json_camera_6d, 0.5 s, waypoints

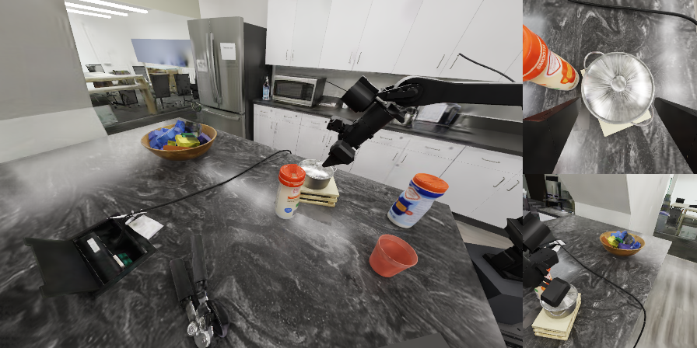R 221 -51 532, -46 56 69, 51 -47 72, 86. Camera 428, 4 -81 -58
{"arm": {"position": [0.221, -0.051, 0.532], "rotation": [-0.728, -0.682, 0.069, 0.512, -0.474, 0.716], "gripper": 0.086}}

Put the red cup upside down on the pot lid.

{"arm": {"position": [0.199, 0.005, 0.480], "rotation": [-0.652, -0.737, -0.180, 0.375, -0.519, 0.768], "gripper": 0.086}}
